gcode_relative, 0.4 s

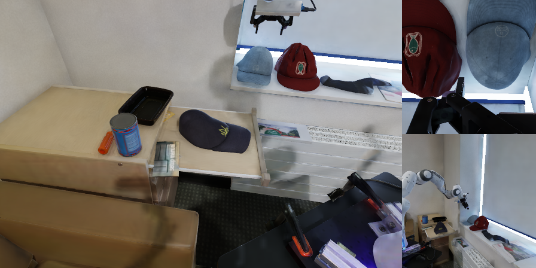R 755 -208 208, 30 -31 -90, 63 77 -6, 86. Camera 70 425 438, 67 -35 -66, -43 -90 6

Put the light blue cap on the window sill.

G91 G1 X0.1 Y0.3 Z0.1
